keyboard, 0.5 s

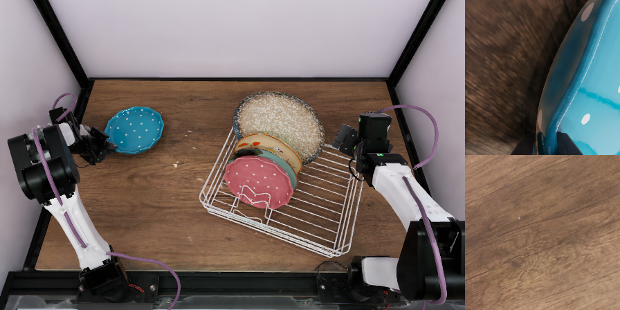R 349 778 541, 22 66 72, 90 15 -41, 88. L -393 915 611, 38 80 46, 48 -59 65, 9. Camera 935, -1 84 54, 100 1 0

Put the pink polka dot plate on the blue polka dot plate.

L> d1 r5 s3 k1 j1 z21
